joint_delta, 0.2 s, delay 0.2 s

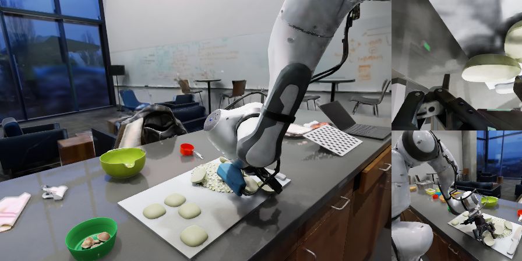R joints 39 12 -41 -140 -44 129 145, 423 -150 38, -18 -64 -75, 93 -36 9, 81. Camera 51 507 429, 73 -64 -26, -67 -74 -4

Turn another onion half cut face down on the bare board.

R493536505519518509495501
